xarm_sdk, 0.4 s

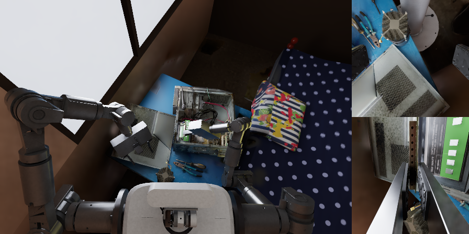R 425 -51 239, 14 69 -71, -6 -71 -71, 9. L 265 168 333, -33 -24 -91, -60 80 0, 94. Camera 7 20 1339, 42 -1 -91, 1 -100 2
right.set_servo_cartesian([424.6, -50.8, 239.1, -135.0, -3.4, -8.4])
right.set_gripper_position(78)
left.set_servo_cartesian([264.9, 168.1, 333.0, 179.9, -24.1, -143.1])
left.set_gripper_position(850)

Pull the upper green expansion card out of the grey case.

right.set_servo_cartesian([426.6, -49.0, 229.8, -135.0, -3.5, -8.3])
right.set_gripper_position(0)
left.set_servo_cartesian([265.0, 168.1, 333.1, 179.9, -24.1, -143.2])
